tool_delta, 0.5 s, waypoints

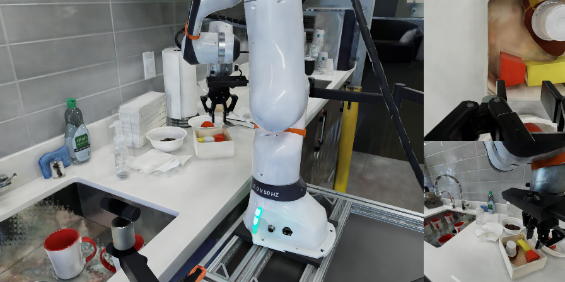R 25 416 1174, -1 100 -1, -99 -1 -17, 39. Camera 526, 0 39 92, 100 0 0

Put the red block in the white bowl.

R497499541501499502499
